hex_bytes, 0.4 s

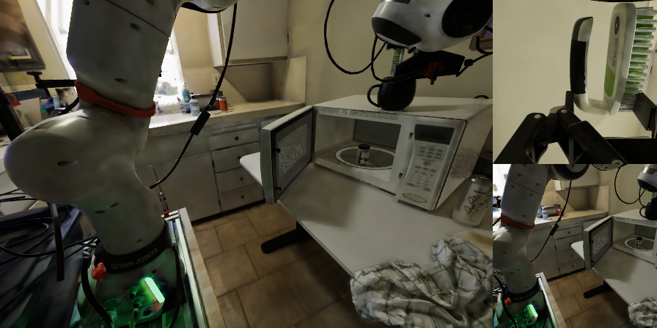R 514 -40 717, 40 5 92, -92 4 39, 62. Camera 468, -4 41 91, 100 9 0

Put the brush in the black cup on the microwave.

9A881C81A800800800C29
